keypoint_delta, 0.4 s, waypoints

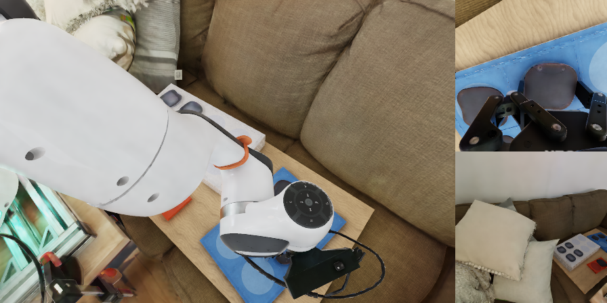R 84 670 87, 2 100 -4, -93 0 -37, 76. Camera 880, -9 86 50, 99 11 0

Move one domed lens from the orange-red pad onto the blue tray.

R503501500461501495534501526
